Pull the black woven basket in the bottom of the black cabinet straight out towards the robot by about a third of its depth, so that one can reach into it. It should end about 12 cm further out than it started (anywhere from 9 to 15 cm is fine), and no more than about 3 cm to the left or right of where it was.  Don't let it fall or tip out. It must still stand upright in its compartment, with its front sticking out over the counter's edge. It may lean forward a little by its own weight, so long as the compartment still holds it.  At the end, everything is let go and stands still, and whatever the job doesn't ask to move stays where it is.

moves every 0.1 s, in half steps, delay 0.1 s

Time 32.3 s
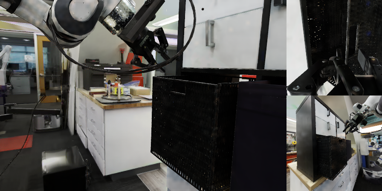C508 R517500401570562536444578474034e375451319

hold
R499496498
R499496498
R499496498
hold
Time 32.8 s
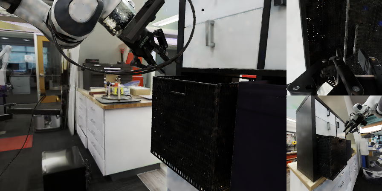C508 R517500401570562536445578472034e375451319

hold
hold
hold
hold
hold
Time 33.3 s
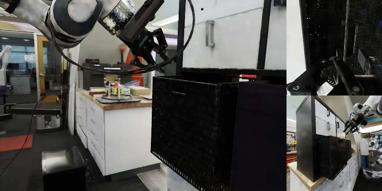C508 R517500400570562536445578472034e375451319

hold
hold
hold
hold
hold
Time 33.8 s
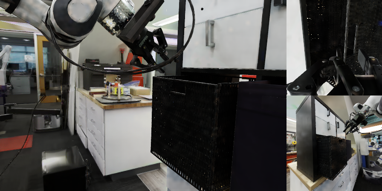C508 R517500400570562536445579472034e375451319

hold
hold
hold
hold
hold
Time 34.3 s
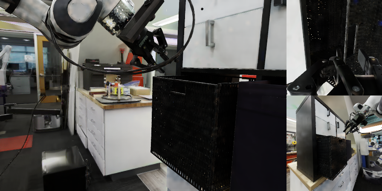C508 R517500400570562536445579472034e375451319

done
